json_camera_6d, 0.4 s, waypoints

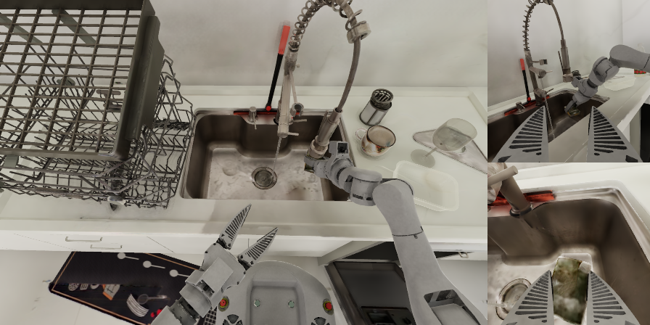R 284 -15 906, -8 -22 97, 100 3 9, 64. L 42 148 577, 63 -60 49, 75 63 -20, 79. Camera 931, -1 -51 -86
{"right": {"position": [0.284, -0.015, 0.906], "rotation": [0.053, -0.975, -0.217, 0.995, 0.034, 0.092], "gripper": 0.064}, "left": {"position": [0.042, 0.148, 0.577], "rotation": [0.193, -0.496, -0.847, 0.752, 0.629, -0.197], "gripper": 0.079}}

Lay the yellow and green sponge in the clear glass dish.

{"right": {"position": [0.336, -0.059, 0.779], "rotation": [-0.252, -0.921, -0.297, 0.878, -0.347, 0.329], "gripper": 0.060}, "left": {"position": [0.042, 0.148, 0.577], "rotation": [0.191, -0.495, -0.848, 0.752, 0.629, -0.197], "gripper": 0.080}}
